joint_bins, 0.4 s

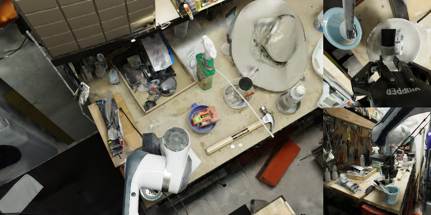R joints -88 -56 89 -137 64 114 79, 472 29 48, 0 0 -100, 87 -49 0, 38. Camera 328 157 1273, 26 -15 -95, -49 -87 0

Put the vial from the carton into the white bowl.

127 129 128 128 128 128 128 15
